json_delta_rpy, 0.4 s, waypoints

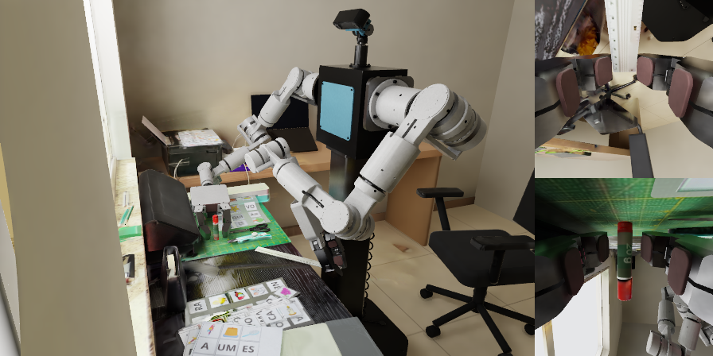R 503 -96 29, 10 96 -28, -99 11 2, 51. L 171 238 3, -33 33 -88, -74 -68 2, 29. Camera 752 1148 711, -32 -88 -34, -94 34 0

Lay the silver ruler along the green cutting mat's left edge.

{"right": {"position": {"x": 0.0, "y": 0.1, "z": 0.2}, "rotation": {"roll": -0.2, "pitch": -0.1, "yaw": 0.1}}, "left": {"position": {"x": 12.9, "y": -46.8, "z": 49.9}, "rotation": {"roll": -2.7, "pitch": -4.5, "yaw": 10.8}}}
